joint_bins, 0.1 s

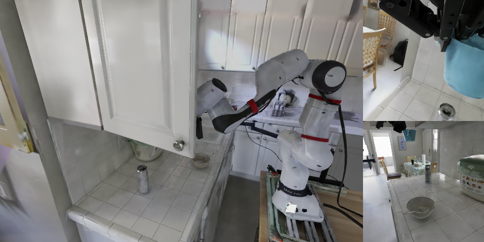R joints 30 -11 -9 -130 -42 160 32, 601 228 596, 71 6 -70, 30 -93 23, 7. Camera 258 868 956, 32 -87 -37, -94 -35 0

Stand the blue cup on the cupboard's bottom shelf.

137 126 121 136 146 120 105 0
